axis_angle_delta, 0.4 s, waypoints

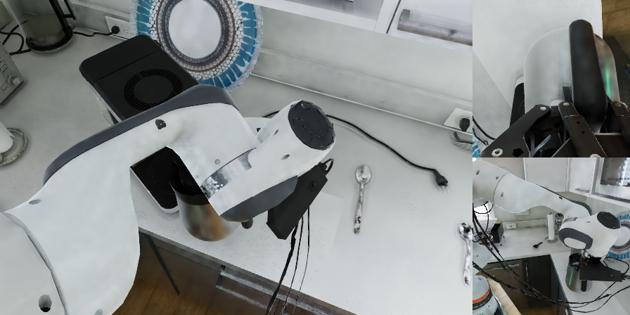R 407 -369 198, 25 27 -93, -69 72 2, 28. Camera 63 -326 847, 56 -9 -82, -16 -99 0

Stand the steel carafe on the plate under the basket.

position: 8.2 3.2 -2.8; rotation: 0.60 -0.69 0.40 9.9; gripper: 0.0
